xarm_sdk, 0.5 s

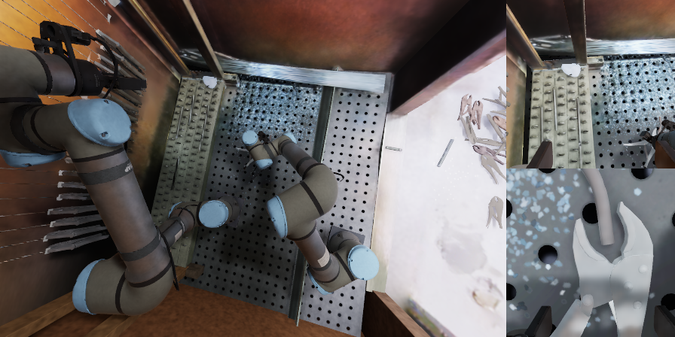R 373 265 9, -2 -1 -100, -59 -81 2, 87. L 370 546 718, 48 0 -88, 2 -100 1, 87. Camera 186 61 1165, 7 17 -98, 27 -95 -14
right.set_servo_cartesian([372.5, 265.0, 9.2, 178.7, 0.7, -35.9])
right.set_gripper_position(849)
left.set_servo_cartesian([369.5, 545.5, 717.5, 179.6, -28.6, 1.3])
left.set_gripper_position(848)

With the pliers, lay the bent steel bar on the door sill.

right.set_servo_cartesian([370.7, 262.8, 6.3, 178.7, 0.7, -35.6])
right.set_gripper_position(579)
